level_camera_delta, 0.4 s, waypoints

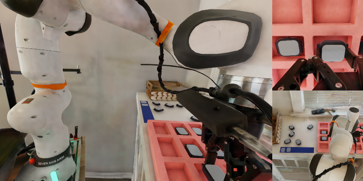R 201 228 187, 0 100 -1, -1 1 100, 52. Camera 286, 2 26 97, 100 -7 0

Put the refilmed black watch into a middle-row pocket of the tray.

R498509500500500500460
